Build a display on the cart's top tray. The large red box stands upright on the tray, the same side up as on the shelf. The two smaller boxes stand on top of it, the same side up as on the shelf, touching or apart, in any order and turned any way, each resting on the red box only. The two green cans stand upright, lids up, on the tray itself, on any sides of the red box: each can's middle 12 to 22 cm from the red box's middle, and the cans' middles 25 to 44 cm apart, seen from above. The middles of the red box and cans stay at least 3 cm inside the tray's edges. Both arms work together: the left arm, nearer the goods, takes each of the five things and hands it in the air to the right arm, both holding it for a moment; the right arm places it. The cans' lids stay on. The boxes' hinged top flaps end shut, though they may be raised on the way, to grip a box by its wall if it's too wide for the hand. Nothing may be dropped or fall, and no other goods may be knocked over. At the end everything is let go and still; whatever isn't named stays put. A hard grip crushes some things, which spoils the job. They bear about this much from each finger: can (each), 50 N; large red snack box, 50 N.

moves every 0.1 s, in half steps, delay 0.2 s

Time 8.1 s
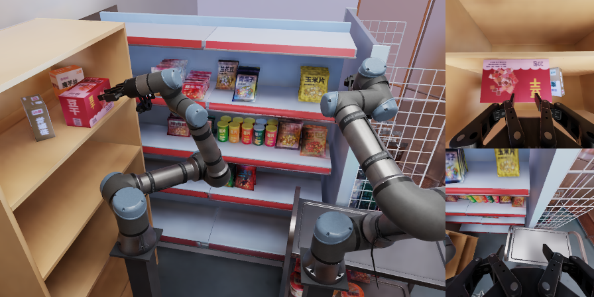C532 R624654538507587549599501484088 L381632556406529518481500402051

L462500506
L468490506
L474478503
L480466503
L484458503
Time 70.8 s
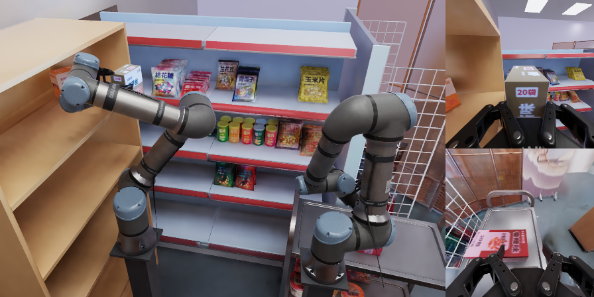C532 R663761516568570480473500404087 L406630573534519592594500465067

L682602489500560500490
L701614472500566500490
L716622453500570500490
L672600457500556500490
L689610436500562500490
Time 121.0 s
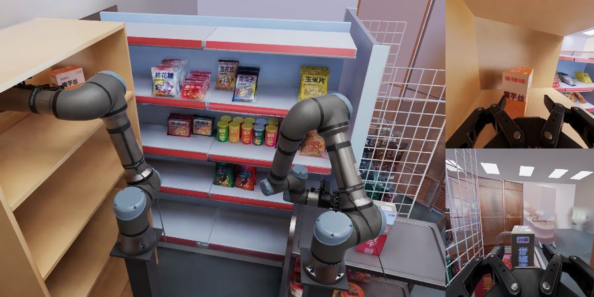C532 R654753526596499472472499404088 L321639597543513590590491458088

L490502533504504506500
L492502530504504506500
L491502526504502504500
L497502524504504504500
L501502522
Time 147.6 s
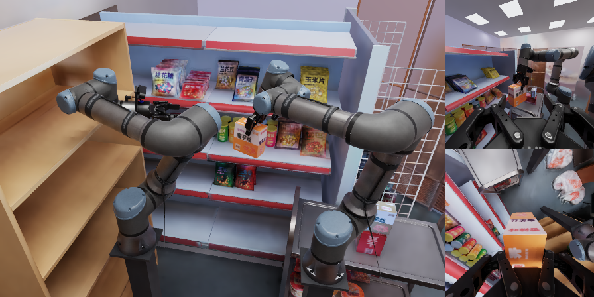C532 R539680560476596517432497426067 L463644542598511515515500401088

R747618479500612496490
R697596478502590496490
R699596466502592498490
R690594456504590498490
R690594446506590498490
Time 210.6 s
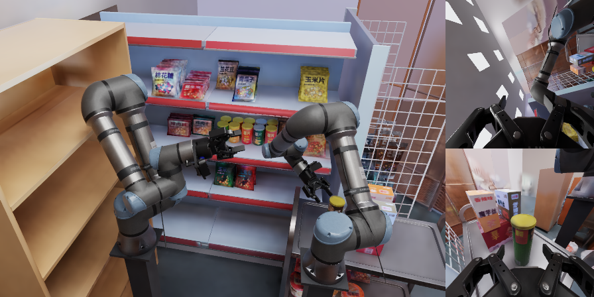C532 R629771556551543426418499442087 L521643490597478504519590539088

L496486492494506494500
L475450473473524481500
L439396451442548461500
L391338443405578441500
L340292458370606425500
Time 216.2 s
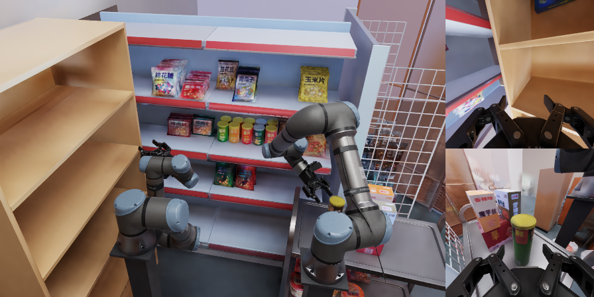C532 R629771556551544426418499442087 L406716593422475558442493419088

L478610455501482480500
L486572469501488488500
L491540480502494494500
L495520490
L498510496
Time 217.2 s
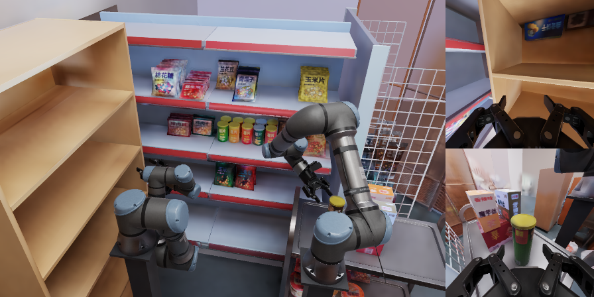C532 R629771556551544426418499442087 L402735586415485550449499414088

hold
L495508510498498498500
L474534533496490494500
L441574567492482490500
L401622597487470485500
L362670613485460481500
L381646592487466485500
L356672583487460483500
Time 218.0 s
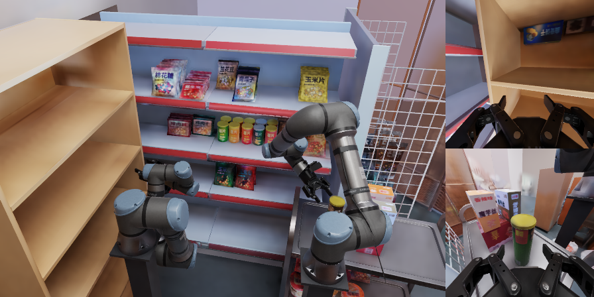C532 R629771556551544426418499442087 L394745594410490543456499410088

L341690566487456483500
L370654547491466486500
L362664533491464486500
L371652517493466488500
L390630508493470490500
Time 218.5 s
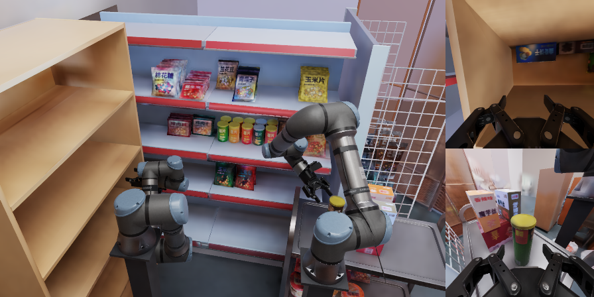C532 R629771556551544426418499442087 L373770606403500525475496403088

L422594502496478492500
L452558498498486496500
L474530499498492498500
L488514499
L494506500
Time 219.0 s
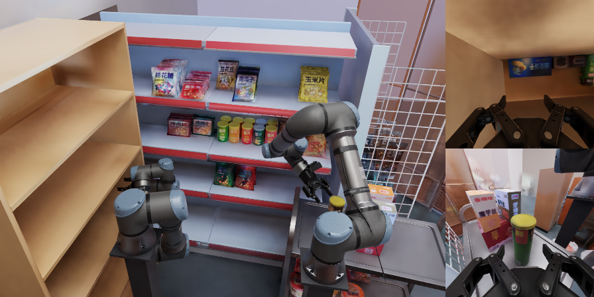C532 R629771556551544426418499442087 L360786606401505513487494401088

hold
hold
hold
hold
hold
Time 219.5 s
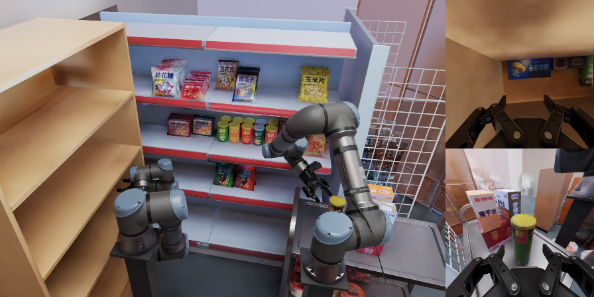C532 R629771556551544426418499442087 L359787606401505512488494401088

hold
L490498495500498500500
L480496491500496502500
L467496488500494502500
L459494484502492502500
L457496482502490502500
L455498480502490502500
L455498480500490504500
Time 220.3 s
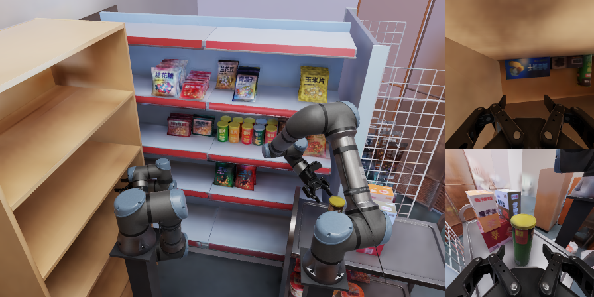C532 R629771556551544426418499442087 L355786605401504509491494401088

L457498480500490504500
L457498478500490504500
L457496478500490504500
L457496476500490504500
L457496474502490504500
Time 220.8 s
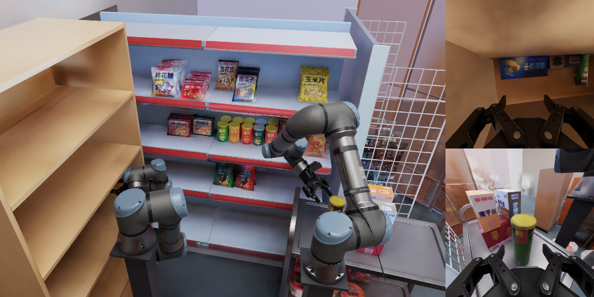C532 R629771556551544426418499442087 L348785602400502504496494400088

L457496474502490504500
L457498472502490504500
L457498472502490504500
L459498474500490504500
L459498474500490504500
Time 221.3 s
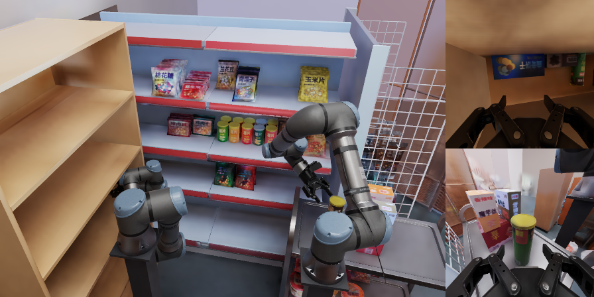C532 R629771556551544426418499442087 L342785599400500499501495400088

L459498472500490504500
L458498470502490504500
L460498470502490504500
L460498468502490504500
L460498470502490504500
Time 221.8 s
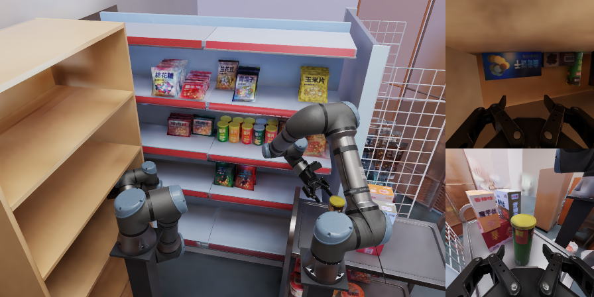C532 R629771556551544426418499442087 L336784595400498493507496400088

L460498468500490504500
L462498470500490504500
L462498470500490504500
L462498470500490504500
L462498468502490502500
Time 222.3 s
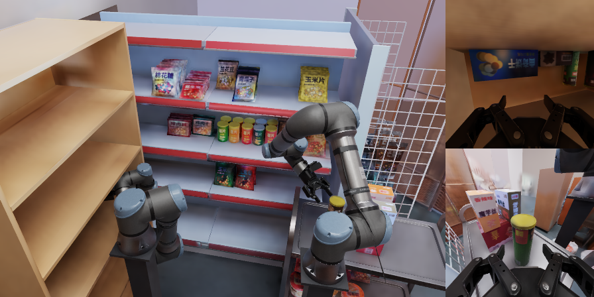C532 R629771556551544426418499442087 L330784591401496488512497401088

L462500466502490502500
L462500466502490502500
L462500466502490504500
L462500466500490504500
L464500468500492504500
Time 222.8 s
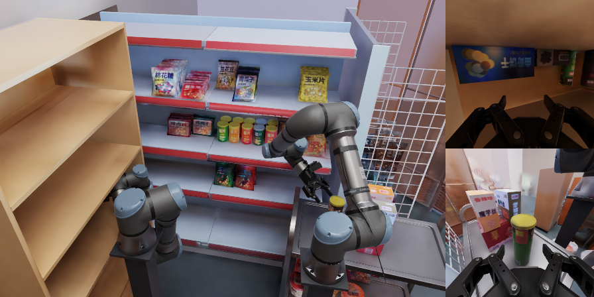C532 R629771556551544426418499442087 L324783586402495483517498402088

L464500466500490502500
L466500464500490502500
L466502464502490502500
L466502462502490500500
L466502462502488500500
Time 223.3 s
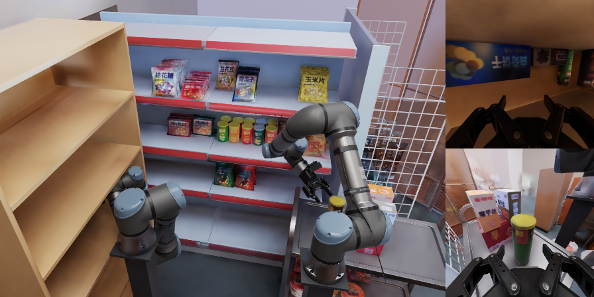C532 R629771556551544426418499442087 L319783581403493478522498403088

L466502460502488500500
L466502460500488500500
L472502467500490500500
L474502467500490500500
L478504465500490500500
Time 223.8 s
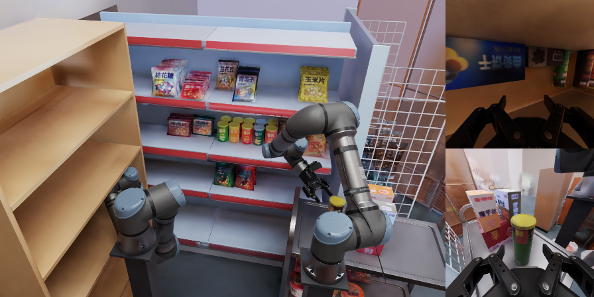C532 R629771556551544426418499442087 L314783575404494472528499404088

L478506461502490498500
L478508457502488498500
L478508455502488498500
L478508453502488498500
L482506463500490498500
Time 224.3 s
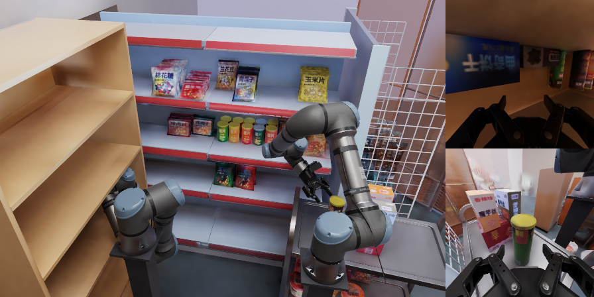C532 R629771556551544426418499442087 L310784570406494467533500406088

L484506461500490498500
L488506459500488496500
L490506454502488496500
L492506452502488496500
L491506450502488496500
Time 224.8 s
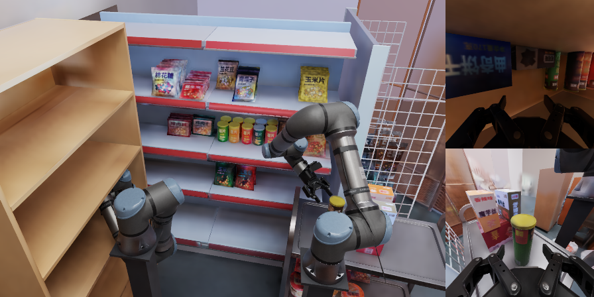C532 R629771556551544426418499442087 L308785564408496461539499408088

L492506460502490498500
L490504460500490498500
L488504461500490498500
L486504459500490498500
L484506455500488498500
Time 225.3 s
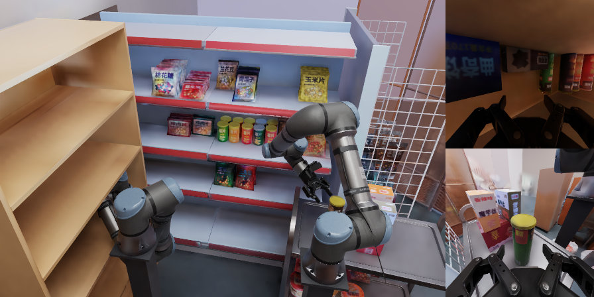C532 R629771556551544426418499442087 L306785558410497456544499410088

L484504459500490498500
L482504459500490498500
L480504459500490498500
L476504457500490498500
L474502457500490498500
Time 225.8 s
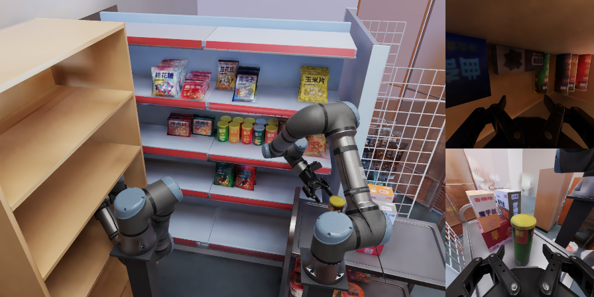C532 R629771556551544426418499442087 L304786552413498452549499413088

L476502463500492498500
L476502463500492498500
L474502463500492500500
L472500463500492500500
L470500461500492500500
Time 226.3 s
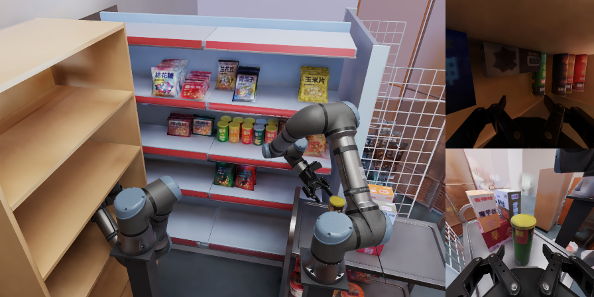C532 R629771556551544426418499442087 L300786546415499447553498415088

L474500467500492500500
L472500467500492500500
L470498469500492500500
L466498468498494502500
L464496468498494502500
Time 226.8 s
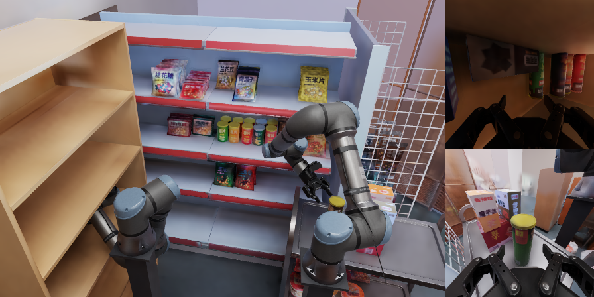C532 R629771556551544426418499442087 L296786540417499444556498417088

L467496472498494502500
L468498470498494502500
L468498468498494502500
L468498468498494502500
L468498468498494502500
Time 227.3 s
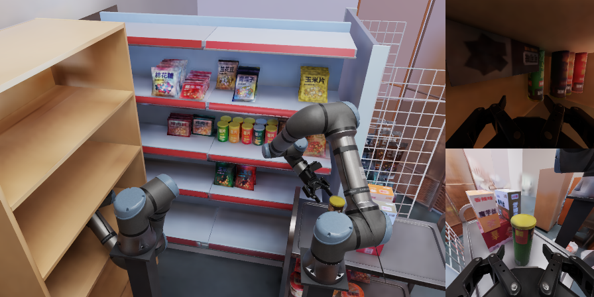C532 R629771556551544426418499442087 L291785536419497441559498419088

L470498469498494502500
L473500471498494502500
L477500471500494502500
L481500473
L485500475500494500500
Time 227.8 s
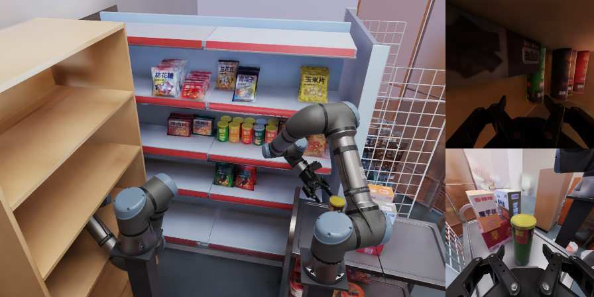C532 R629771556551544426418499442087 L287785531421496438562498421088

L487500477
L487500479
L489500481500496500500
L489500483
L491500484
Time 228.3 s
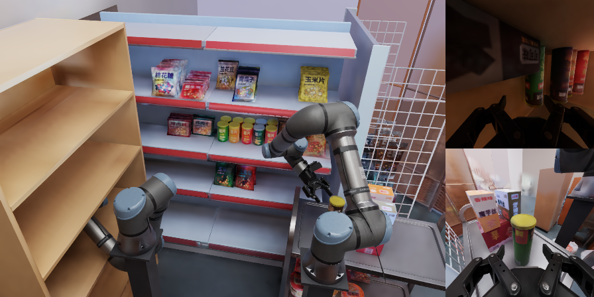C532 R629771556551544426418499442087 L284785528423496436564499423088

L491500486500496502500
L493498488
L493498488
L495500488
L495500490
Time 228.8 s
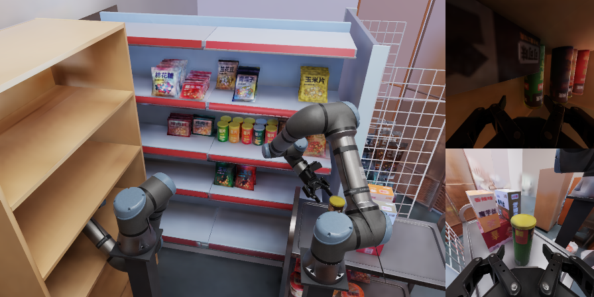C532 R629771556551544426418499442087 L283784526424495435565499424088

L495502490
L496502492498498500500
L498502492
L498500492
L497502490
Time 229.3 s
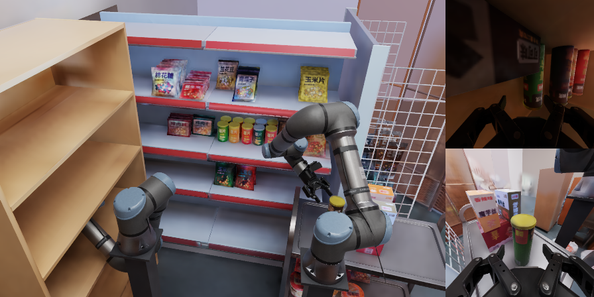C532 R629771556551544426418499442087 L282784525425495434566499425088

L497502490
L497500490
L496500492
L496500492500498500500
L498502494
